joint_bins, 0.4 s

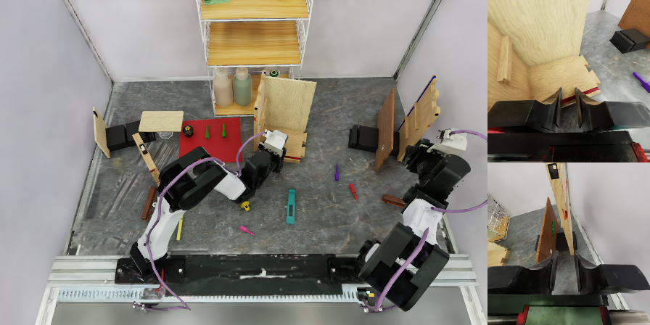R joints -42 62 25 21 -26 -1, 306 -464 161, 95 -22 -21, -25 -96 -11, 35. L joints -51 127 57 57 -19 -4, 386 -86 35, 84 -51 -19, -52 -85 2, 26. Camera -189 12 955, 50 2 -87, 0 -100 -3

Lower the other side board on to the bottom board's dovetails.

127 134 125 134 124 119 109 128 128 128 128 128 128 79
